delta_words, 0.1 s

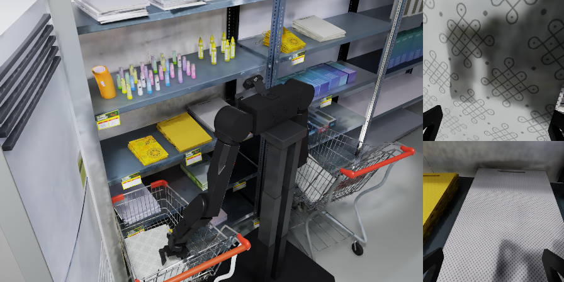R 132 1092 1872, -60 37 71, 76 1 65, 99. L -196 1552 1200, -23 97 -7, 88 24 40, 99. Camera 1214, 0 56 83, 100 0 0

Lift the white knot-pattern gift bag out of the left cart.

L left 14 up 41 near 10 tipnear 1 tipleft 5 close 1
